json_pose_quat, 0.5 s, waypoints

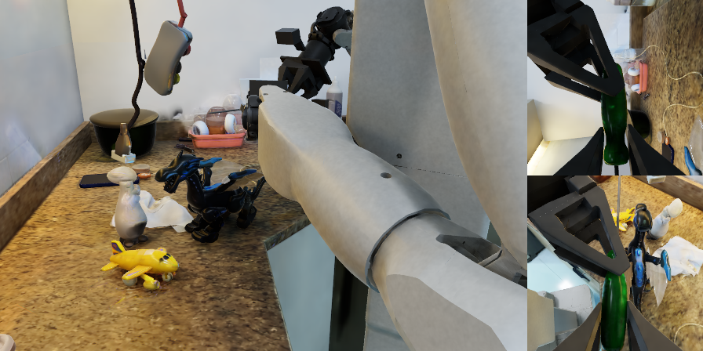R 317 -69 257, 20 74 -65, 96 -26 -1, 22. L 329 -23 255, 47 -87 -13, -5 12 -99, 21. Camera -66 717 429, 45 -82 -35, -88 -48 0
{"right": {"position": [0.317, -0.069, 0.257], "rotation": [0.258, -0.722, -0.549, -0.332], "gripper": 0.022}, "left": {"position": [0.329, -0.023, 0.255], "rotation": [0.166, -0.179, 0.729, -0.639], "gripper": 0.021}}

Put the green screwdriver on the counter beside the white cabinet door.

{"right": {"rotation": [0.257, -0.721, -0.551, -0.332], "gripper": 0.072}, "left": {"position": [0.323, 0.027, 0.249], "rotation": [0.154, -0.257, 0.702, -0.647], "gripper": 0.000}}
